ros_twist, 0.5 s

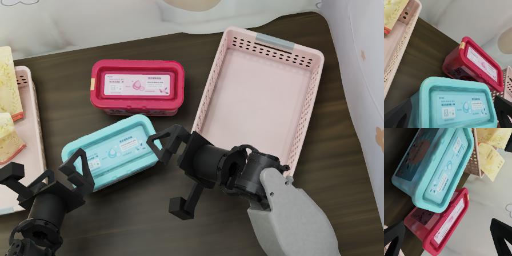R 428 51 174, 44 66 -61, 29 53 79, 89. L 428 240 161, 85 -22 -48, 15 -77 62, 90. Camera 153 44 1257, 28 -4 -96, -13 -99 0

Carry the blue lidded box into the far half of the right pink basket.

right_twist: {linear: {x: -0.012, y: 0.025, z: 0.003}, angular: {x: -0.01, y: -0.05, z: 0.10}}
right_gripper: {position: 0.089}
left_twist: {linear: {x: 0.000, y: 0.000, z: 0.000}, angular: {x: 0.00, y: 0.00, z: 0.00}}
left_gripper: {position: 0.089}
